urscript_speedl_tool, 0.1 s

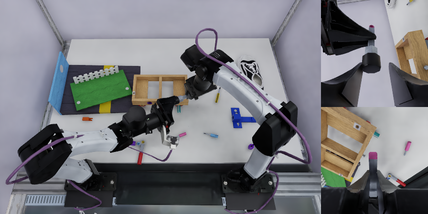R 97 762 472, 0 96 27, 41 24 -88, 12. L 31 765 436, 87 18 47, -19 98 -3, 45. Camera 955, -2 88 48, 100 2 0

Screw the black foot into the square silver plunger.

speedl(in_tool([-0.005, -0.005, -0.011, 0.00, 0.00, 0.00]), a=5) # right
rq_move(255) # right
speedl(in_tool([0.001, -0.004, -0.002, -0.02, -0.03, -0.66]), a=5) # left
rq_move(122) # left
